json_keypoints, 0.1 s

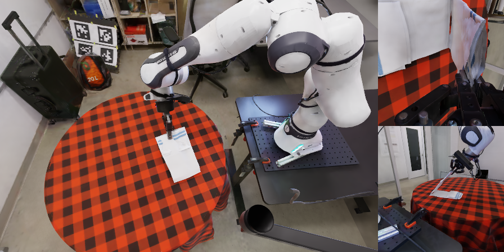R 581 -13 183, -6 69 -72, -20 70 69, 8. Camera 528 390 896, -4 -53 -84, -100 8 0
{"arm": {"points": [588.3, -96.5, 268.8, 583.4, -23.0, 173.1, 577.9, -3.6, 192.3]}}

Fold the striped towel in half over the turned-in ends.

{"arm": {"points": [628.0, -128.3, 185.7, 616.4, -33.7, 112.1, 613.2, -23.2, 128.8]}}
